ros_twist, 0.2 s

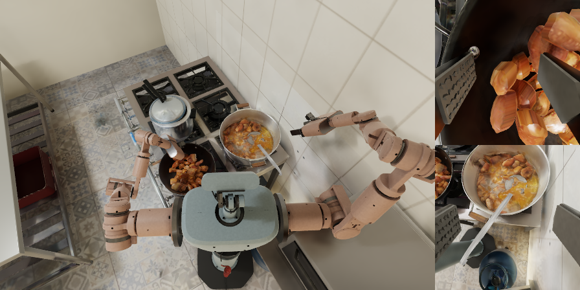R 417 -356 466, 42 38 -83, 55 -83 -10, 82. L 515 239 115, 29 -30 -91, -85 -51 -10, 55. Camera -199 32 1391, 51 0 -86, -3 -100 -2

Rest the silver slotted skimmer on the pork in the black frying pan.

right_twist: {linear: {x: 0.000, y: 0.000, z: 0.000}, angular: {x: 0.00, y: 0.00, z: 0.00}}
right_gripper: {position: 0.082}
left_twist: {linear: {x: -0.008, y: 0.005, z: 0.036}, angular: {x: 0.00, y: 0.01, z: 0.00}}
left_gripper: {position: 0.055}
